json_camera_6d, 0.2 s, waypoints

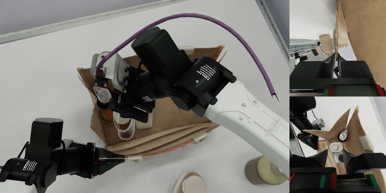R -48 14 632, -73 20 65, 8 -92 37, 55. L -67 153 677, 71 5 71, 3 -100 4, 5. Camera 818, -1 -34 -94
{"right": {"position": [-0.048, 0.014, 0.632], "rotation": [-0.677, -0.327, -0.659, 0.084, -0.924, 0.373], "gripper": 0.055}, "left": {"position": [-0.067, 0.153, 0.677], "rotation": [-0.707, 0.007, 0.707, 0.034, -0.998, 0.044], "gripper": 0.005}}

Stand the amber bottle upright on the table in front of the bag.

{"right": {"position": [-0.053, 0.010, 0.633], "rotation": [-0.672, -0.318, -0.669, 0.092, -0.932, 0.350], "gripper": 0.055}, "left": {"position": [-0.073, 0.155, 0.700], "rotation": [-0.757, 0.044, 0.652, 0.011, -0.997, 0.081], "gripper": 0.001}}
